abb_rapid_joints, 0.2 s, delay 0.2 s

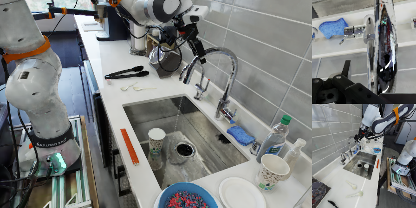R joints -7 -10 15 -135 -16 153 32, 591 64 330, 49 -10 -87, 20 98 0, 88. Camera 116 -605 631, 33 76 -56, 93 -36 6
MoveAbsJ [-7.5,-10.4,15.0,-134.7,-16.3,153.3,31.8], vmax, fine, tool0;
g_MoveTo 87.9;

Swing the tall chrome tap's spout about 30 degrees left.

MoveAbsJ [-7.7,-10.1,15.2,-134.5,-16.5,153.4,32.0], vmax, fine, tool0;
g_MoveTo 84.3;
